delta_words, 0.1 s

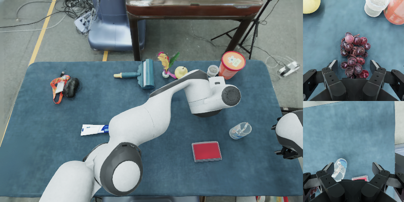R 480 666 135, 0 100 0, -14 0 -99, 85. L 300 826 391, 8 91 41, 99 -11 4, 71. Camera 856, 0 91 41, 100 0 0

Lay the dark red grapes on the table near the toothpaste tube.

R right 0 open 1 L down 5 away 4 tipaway 0 close 41
